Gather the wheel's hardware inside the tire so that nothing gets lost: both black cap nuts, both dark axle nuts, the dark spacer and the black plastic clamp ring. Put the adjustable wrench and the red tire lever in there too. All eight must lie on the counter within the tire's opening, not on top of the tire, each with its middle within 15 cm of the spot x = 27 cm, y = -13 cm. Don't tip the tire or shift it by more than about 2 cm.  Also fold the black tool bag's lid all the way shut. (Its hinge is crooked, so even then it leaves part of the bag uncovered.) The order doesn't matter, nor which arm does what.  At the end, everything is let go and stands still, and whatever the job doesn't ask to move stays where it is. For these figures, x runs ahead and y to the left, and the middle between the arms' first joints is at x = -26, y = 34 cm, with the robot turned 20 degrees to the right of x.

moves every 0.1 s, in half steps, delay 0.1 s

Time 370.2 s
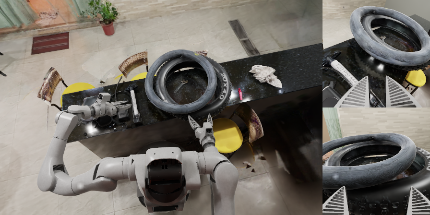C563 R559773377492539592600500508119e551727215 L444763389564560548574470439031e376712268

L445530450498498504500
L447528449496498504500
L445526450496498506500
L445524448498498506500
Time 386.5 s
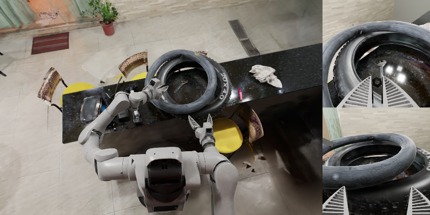C563 R559773377492539592600500508119e551727215 L509765430550558565580500439019e400730330

L556532534492508505500
L554534531492506505500
L554538530492506507500e546462557
L554538528492508507500e546456557
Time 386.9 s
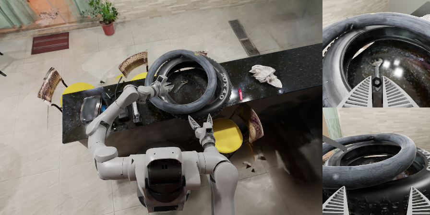C563 R559773377492539592600500508119e551727215 L520775434550565558576499435019e410726341

L548528537494506506500
L552532535492506507500
L556536528492506507500
L556536528494506508500
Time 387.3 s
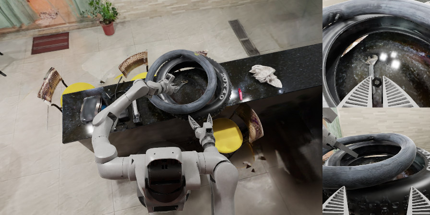C563 R559773377492539592600500508119e551727215 L529783441548571551574499432019e421720350

L557538524494508508500
L558536526494508508500
L556536526494506506500
L551534521496506506500
